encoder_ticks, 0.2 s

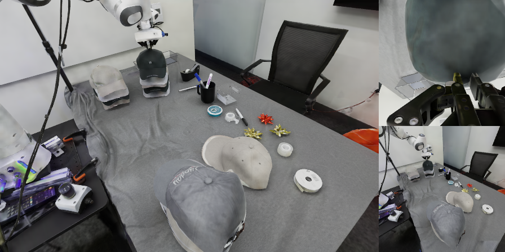R joints 14 39 11 -86 20 142 -60, 708 358 232, 17 42 -89, -91 41 2, 17. Camera 265 -715 617, 40 63 -67, 81 -58 -6
2211,2490,2172,1066,2276,3663,1369,17

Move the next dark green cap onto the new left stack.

2211,2490,2172,1066,2276,3663,1369,56
